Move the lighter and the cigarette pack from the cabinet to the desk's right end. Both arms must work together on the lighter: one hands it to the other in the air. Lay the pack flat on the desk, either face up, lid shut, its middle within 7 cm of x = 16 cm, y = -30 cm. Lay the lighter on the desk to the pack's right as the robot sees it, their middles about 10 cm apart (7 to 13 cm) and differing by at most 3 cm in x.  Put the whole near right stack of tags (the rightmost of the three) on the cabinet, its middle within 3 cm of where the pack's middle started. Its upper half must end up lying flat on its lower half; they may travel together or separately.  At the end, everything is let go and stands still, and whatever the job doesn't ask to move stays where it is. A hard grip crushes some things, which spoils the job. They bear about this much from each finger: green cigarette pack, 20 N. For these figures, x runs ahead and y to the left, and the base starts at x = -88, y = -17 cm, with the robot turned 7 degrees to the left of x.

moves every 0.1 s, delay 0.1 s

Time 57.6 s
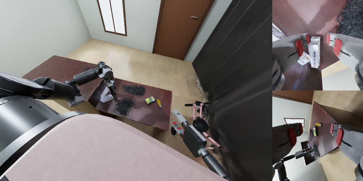C555 R575677307481549585510587452106e589620159 L440707372500600499552499415071e403603324 E528555

L490500496
L487501493
L486501491
L485500490
L486500491
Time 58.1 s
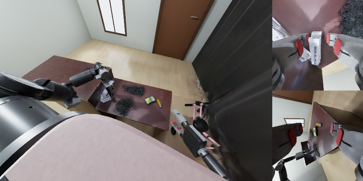C555 R575677307481549585510587452106e589620159 L434707369500600499552499415070e398604321 E528555

L488501491
L492500493
L494500494
L498500495
L501500495
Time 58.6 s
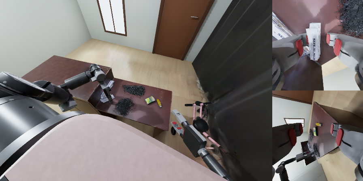C555 R575677307481549585510587452106e589620159 L430707365500600499553499415070e393605318 E528555

L501500498500500500460
L500500499500500500460
hold
hold
hold
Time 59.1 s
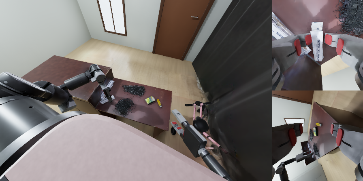C555 R575677307481549585510587452106e589620159 L430707364500600499553499415032e393606318 E528555

hold
hold
hold
hold
hold
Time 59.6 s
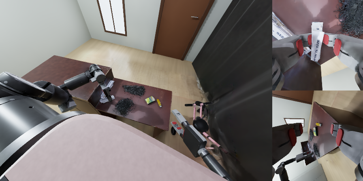C555 R575677307481549585510587452106e589620159 L430707364500600499553499415031e393606318 E528555

hold
hold
L502492500
L504484498
L504476498
L504471499
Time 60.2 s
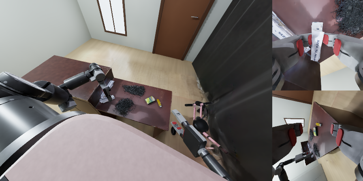C555 R575677307481549585510587452106e589620159 L431701363500600499552499415030e393605318 E528555

L504475500
L503481501
L501491501
L501498501
hold
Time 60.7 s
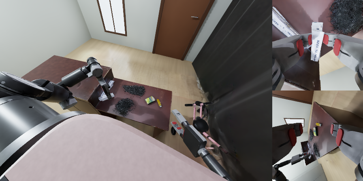C555 R575677307481549585510587452106e589620159 L432693363500600499552499415030e393603321 E528555

hold
L500492500
L500484500
L500475502500499500500
L500467502
L501459503500499499500
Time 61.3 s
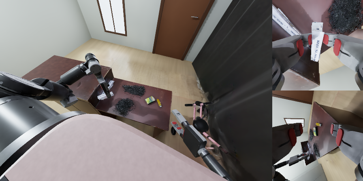C555 R575677307481549585510587452106e589620159 L432682363500600498553499415030e394600324 E528555

L501455503
L498454505501498500500
L497454506
L485461512500498500500
L475468520500497500500
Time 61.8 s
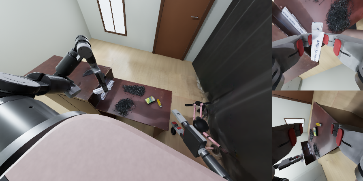C555 R575677307481549585510587452106e589620159 L429659366500600499555499417030e394591331 E528555

L467482523500497500500
L462494525501496500500
L460498525501496500500
L460500524500497500500
L460500524500496501500
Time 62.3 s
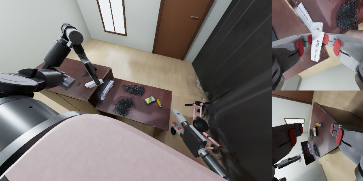C555 R575677307481549585510587452106e589620159 L409655378500600499560499420030e387581333 E528555

L460501524500496501500
L465506522500497500500
L469513518499497500500
L483518509
L496521501
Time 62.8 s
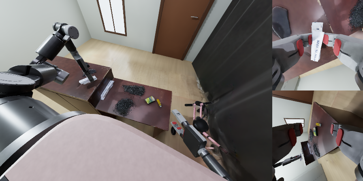C555 R575677307481549585510587452106e589620159 L392659389500600499564499423030e383575334 E528555

L500516499
L500511498
L499505499500500500517
L500500500500500500517
L500497500500500500525
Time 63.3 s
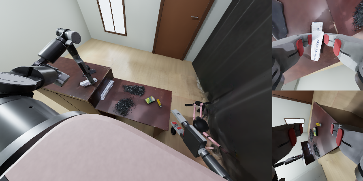C555 R575677307481549585510587452106e589620159 L392664388500600498564499423046e383577333 E528555

L500497500500500500522
L500498500500500500506
hold
hold
hold
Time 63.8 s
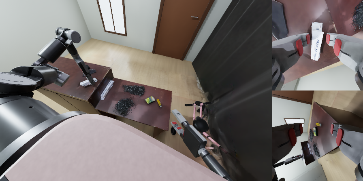C555 R575677307481549585510587452106e589620159 L392664388500600498564499423066e383577333 E528555

hold
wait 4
L496497497500502500500
L492493495501503500500
L491494495
L491496495
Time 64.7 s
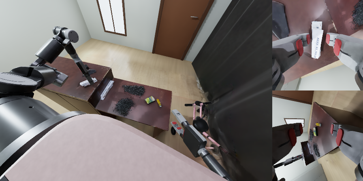C555 R575677307481549585510587452106e589620159 L390661387500600499562500422066e381577332 E528555

L495498497500500500462
L499499499500500500462
hold
L500500500500500500505
hold
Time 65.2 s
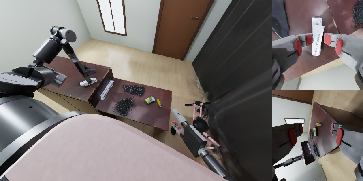C555 R575677307481549585510587452106e589620159 L389661386500600499562499422031e379577331 E528555

hold
hold
hold
hold
hold
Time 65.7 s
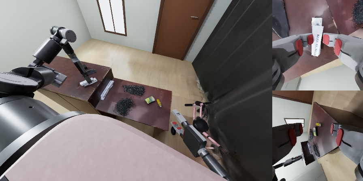C555 R575677307481549585510587452106e589620159 L389661386500600499562499422027e380577331 E528555

hold
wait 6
L502499501
L504497503
L507498505
L509500507
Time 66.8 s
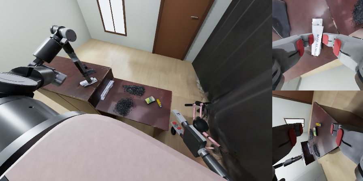C555 R575677307481549585510587452106e589620159 L390660387500600499562500421029e380576332 E528555

L507501505
L504501503
L502501501500500500517
L501500500500500500517
L500498500500500500526
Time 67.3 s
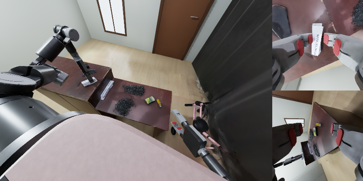C555 R575677307481549585510587452106e589620159 L392661389500600499562500421046e382575334 E528555

L500497500500500500522
L500498501500500500506
hold
hold
hold
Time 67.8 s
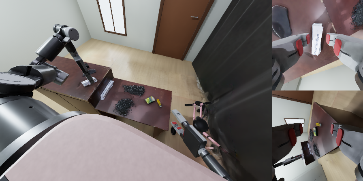C555 R575677307481549585510587452106e589620159 L392660389500600499562500422066e382575334 E528555

hold
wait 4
L500492499
L500484499
L500476500500500500510
L500469499500500500510
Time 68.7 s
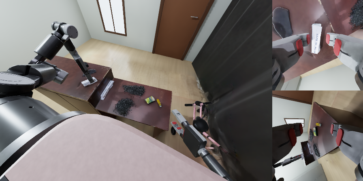C555 R575677307481549585510587452106e589620159 L393654388500600499561499421074e382572334 E528555

L500466494501500500533
L499466489501500500530
L497469485500500500509
L497470484
L498478488
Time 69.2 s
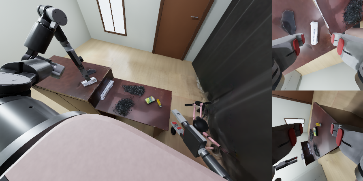C555 R575677307481549585510587452106e589620159 L391636382499600499561499421106e381567335 E528555

L499486492
L500493496
hold
hold
hold
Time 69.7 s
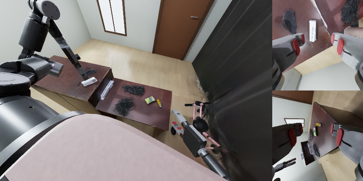C555 R575677307481549585510587452106e589620159 L391633380500600499561500421106e380565335 E528555

hold
hold
hold
hold
hold
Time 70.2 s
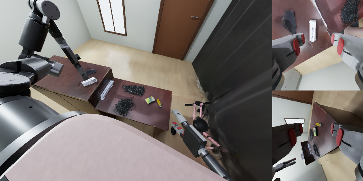C555 R575677307481549585510587452106e589620159 L391633380500600499561500421106e380565335 E528555

hold
hold
hold
hold
hold
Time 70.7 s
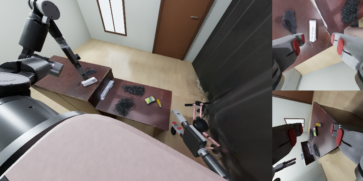C555 R575677307481549585510587452106e589620159 L391633380500600499561500421106e380565335 E528555

done
